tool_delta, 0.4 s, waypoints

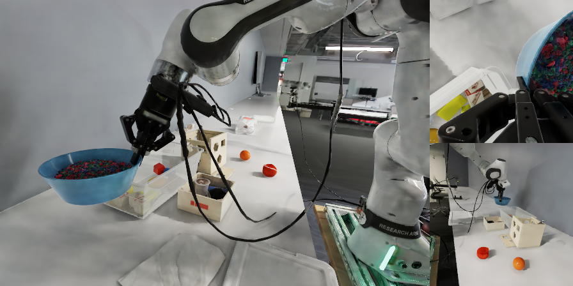R -160 185 436, -30 91 -28, -73 -41 -54, 5. Camera 362, 2 29 96, 100 -8 0

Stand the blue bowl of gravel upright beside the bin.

R561522589495485522495
